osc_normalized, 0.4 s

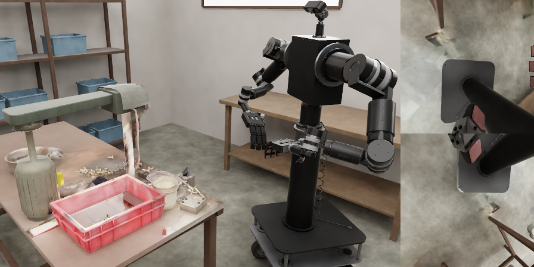R 258 -276 86, -69 44 -58, 71 57 -41, 117, tips -37 84 167, 69 210 227, 66 239 203, 64 257 170. L 232 165 112, -80 -44 -40, -60 62 51, 117, tips -33 -92 163, 54 -218 212, 49 -244 186, 48 -262 154. Base. Camera 1101 1778 924, -20 -92 -34, -98 22 0

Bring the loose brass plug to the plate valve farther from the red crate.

[0.000, 0.000, 0.000, 0.000, 0.000, 0.000, -1.00, 0.000, 0.000, 0.000, 0.000, 0.000, 0.000, 0.000, 0.000, 0.000, 0.000, 0.000, 0.000, 0.000, 0.000, 0.000, 0.000, 0.000, 0.000, -0.92, 0.000, 0.000, 0.000, 0.000, 0.000, 0.000, 0.000, 0.000, 0.000, 0.000, 0.000, 0.000, 0.098, -0.068, 0.027]
